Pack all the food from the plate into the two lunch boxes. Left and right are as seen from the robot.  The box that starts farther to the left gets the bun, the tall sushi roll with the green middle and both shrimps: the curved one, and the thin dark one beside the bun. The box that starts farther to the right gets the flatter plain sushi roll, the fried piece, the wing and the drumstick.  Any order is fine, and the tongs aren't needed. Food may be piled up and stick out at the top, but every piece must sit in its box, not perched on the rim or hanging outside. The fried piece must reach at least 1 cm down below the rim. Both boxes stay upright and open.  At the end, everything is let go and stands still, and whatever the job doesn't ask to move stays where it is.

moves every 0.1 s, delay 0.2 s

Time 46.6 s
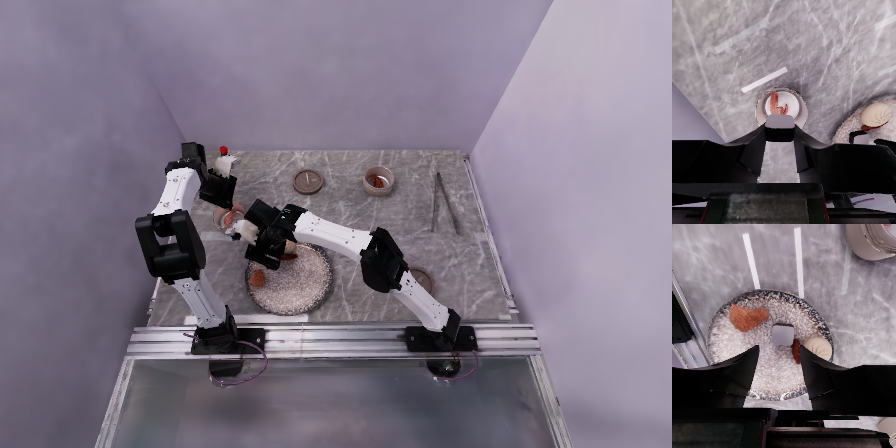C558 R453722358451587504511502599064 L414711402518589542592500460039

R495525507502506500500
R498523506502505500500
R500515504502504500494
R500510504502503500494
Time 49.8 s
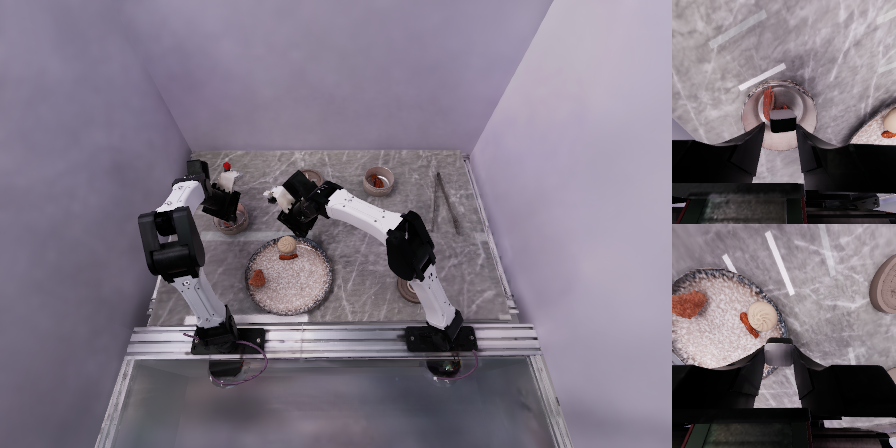C558 R475715382452585522541499591041 L413724399519590540592498460050

R526470526504505507500 L524471484500498500500
R530471529504506507500 L532475478499497500500
R526472523504505507500 L532480480499497500500
R528471526505505506500 L530487480499496500523
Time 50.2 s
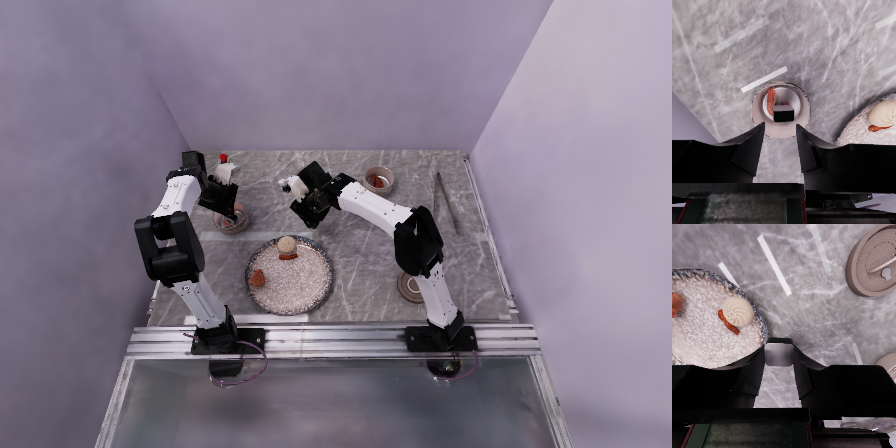C558 R483714391453584527549500587041 L415715399518589542592500460050

R527470526505505507500 L526493481498494500523
R530470529505505507500 L527497479498493501516
R525470524505504506500 L523494486500494501500
R528471525505504506500 L522492488501494502510
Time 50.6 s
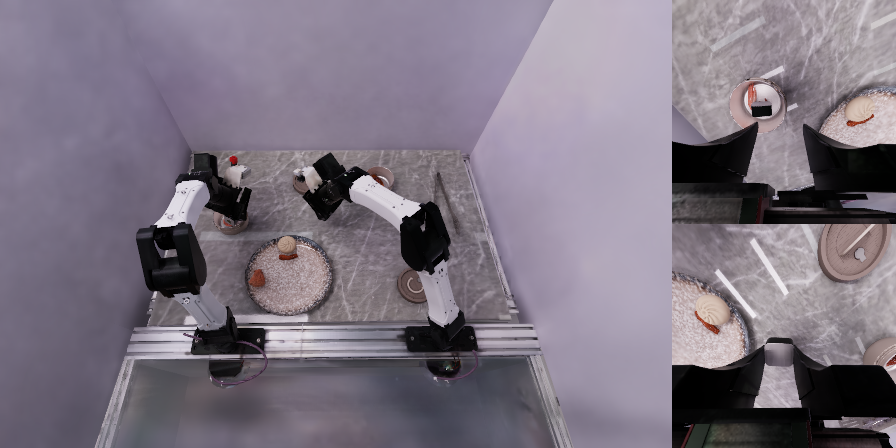C558 R492714399455584531557500582041 L424713393519589541592498461072

R527471525506504505500 L522492490503493502510
R530471529506504505500 L525494488503493502507
R524471524506503505500 L522494489502494501500
R526471527506504505500 L521493491503493501500
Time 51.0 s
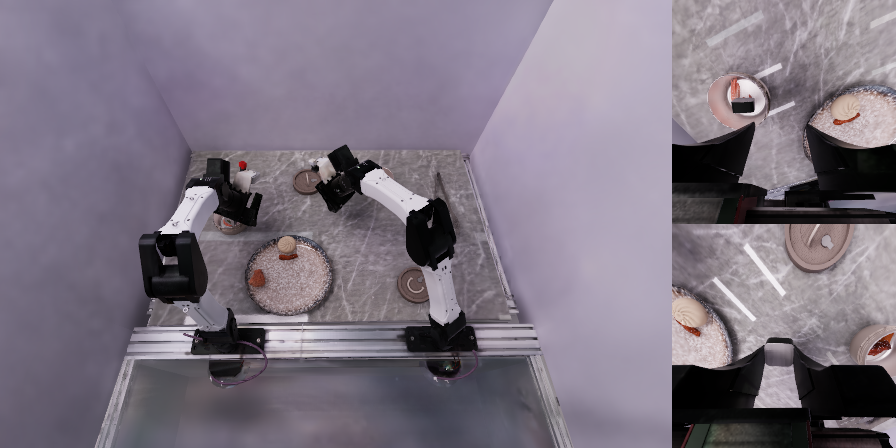C558 R501714407457583535564500577041 L432713389518590540593498463081

R526471530506504505500 L521494492503493501500
R528471534507505505500 L525496488503493501500
R525476529506503505500 L522494491503494501500
R527485527503504503500 L520494492503493501500
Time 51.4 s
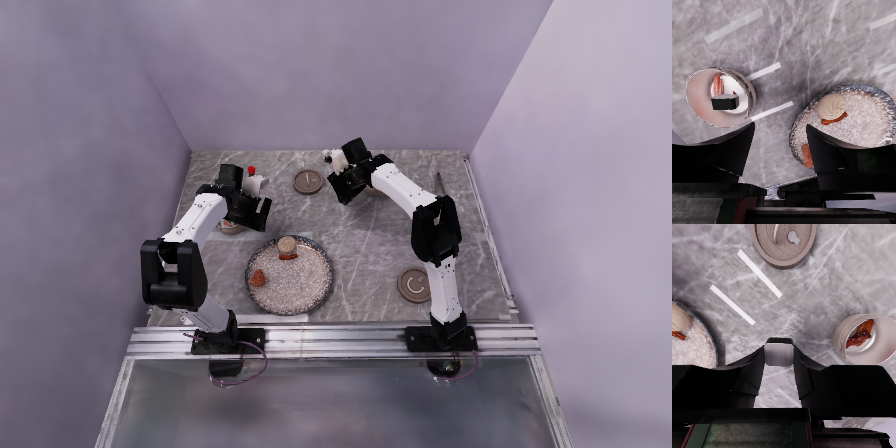C558 R511710417459581542571499571041 L440714384517590539594498465082

R527490527502504503500 L520495492503492501500
R529490531502504503500 L524498489503493501500
R526490524502503502500 L520497491503494501500
R529490524502504502500 L518496493504493501500
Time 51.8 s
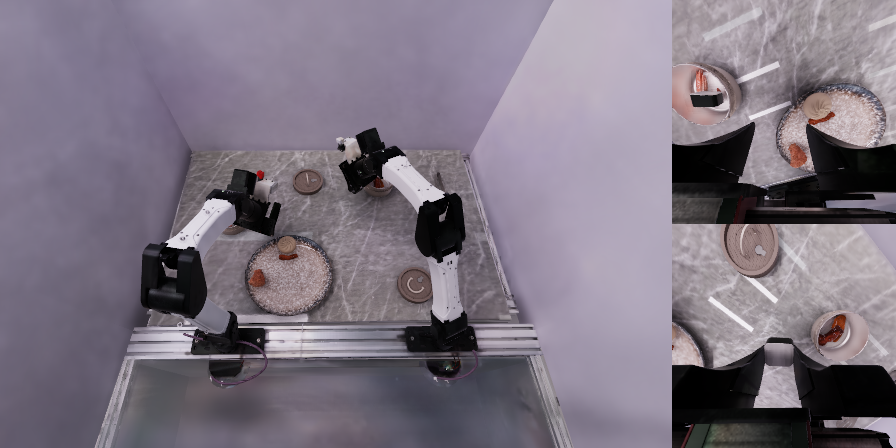C558 R519709425461580546576499566041 L446715381516590540594498467082

R528491524502504502500 L516496494504492501500
R530491527502505502500 L518497493504493501500
R525492522502503502500 L515496494504494501500
R525492519501503501500 L513496496504494501500
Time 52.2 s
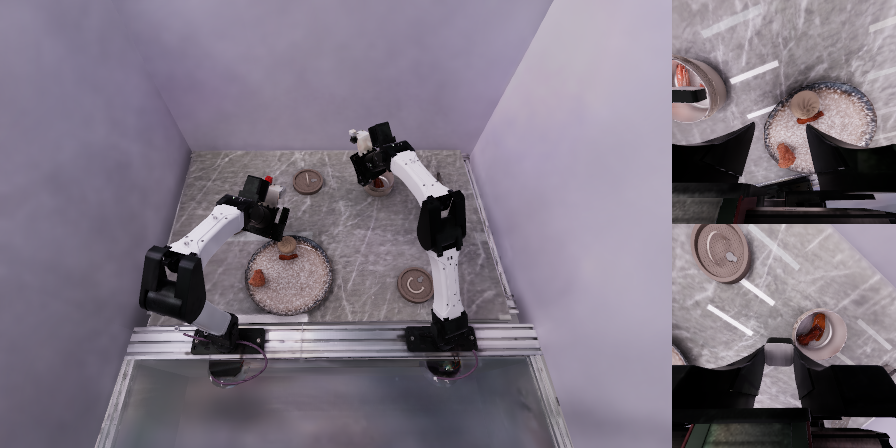C558 R527710434464579550580499560041 L452716377515591540595498469082

R521492515501502501500 L511496497504494501500
R518490515501502502500 L511496497504494501500
R517491513 L510496497504495500500
R516492510501501501500 L508495499504495500500
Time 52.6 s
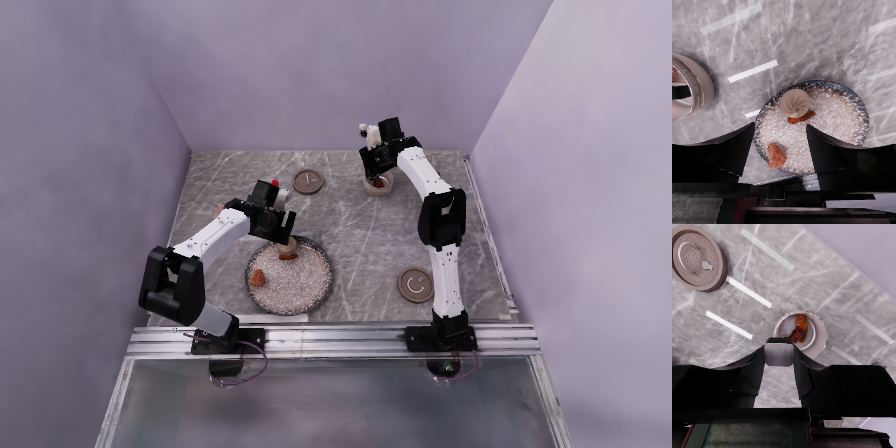C558 R534711441467578553584499554041 L457717375514591540596498470082

R513491508501501501500 L507494500504495500500
R510491505 L507494500504496501500
R509490506 L507495499504496501500
R510490507501500502500 L507495499504496501500
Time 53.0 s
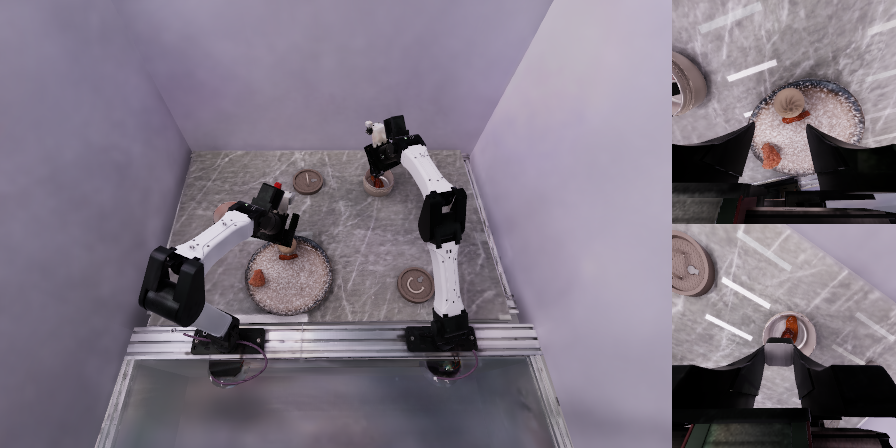C558 R538712444469578554586499552041 L459718373514591540596498472082

R512491507 L506496499504496501500
R511491506501501502500 L506495499504496501500
R508490503 L504494500504497501500
R504489501 L502494501504497501500
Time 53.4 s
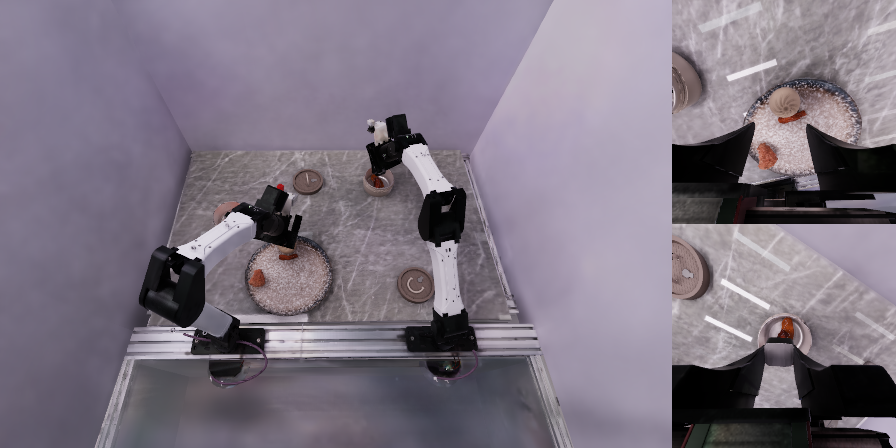C558 R540712446469578555587499550041 L461719372513591540596498473082

R502488501 L501493502504497500500
R502488501 L501493503504497500500
R502488501 L501493503504497501500
R502490500 L501493503504497501500
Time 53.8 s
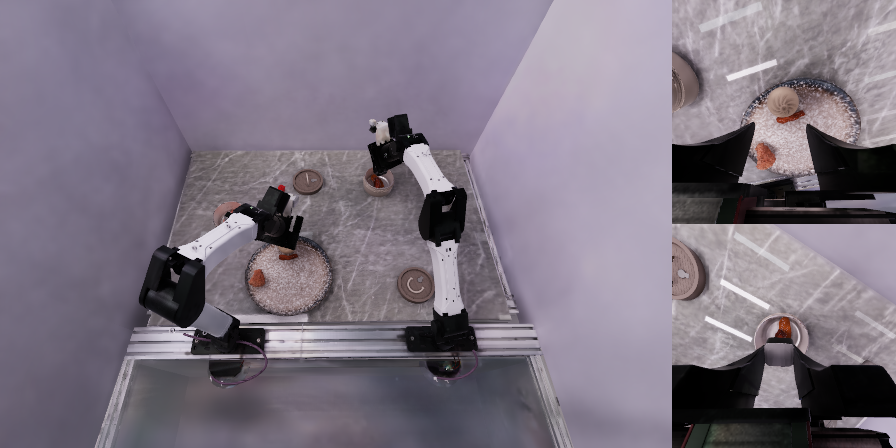C558 R541712447470578555587499550041 L462719372513591541596499473082

R502494500 L501493502503498501500
R501496499 L501495502503498500500
R500496499 L500497502
R499497500
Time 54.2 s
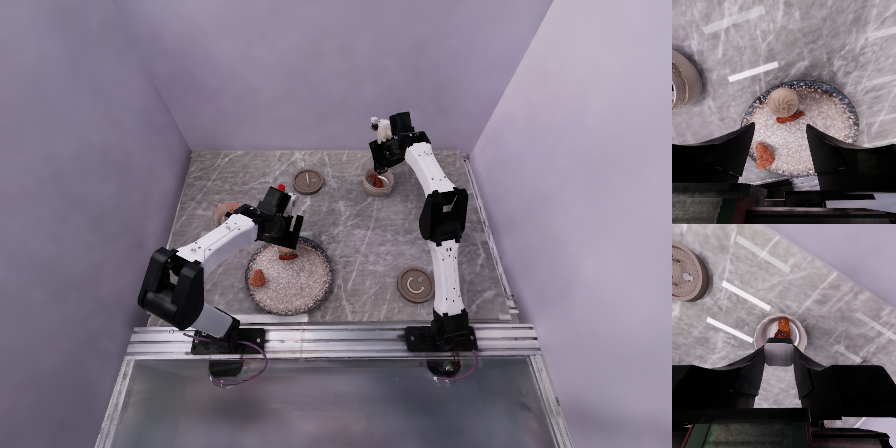C558 R542710447469577555587500549041 L462717372511589543597500475082

R499497500
R499497500
R500497500
R500497500
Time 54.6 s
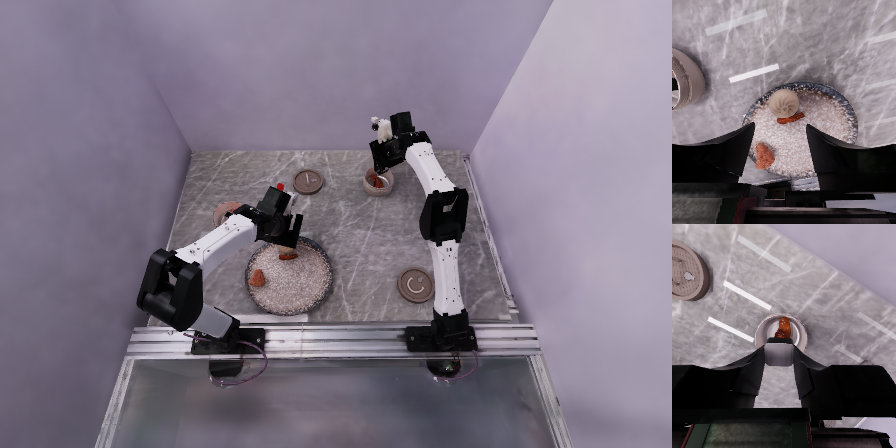C558 R542710447468577555587500550041 L462717373511589545597500476082

R500498500
R500498500
R500498500
R500498500
R500498500
R500498500
R500498500 L503507506
R500498500 L506513512
R499499499501503500500 L507525515
R498501498501507499500 L507535514
R497504496500512499500 L505536510
R498504498501518499500 L503533506
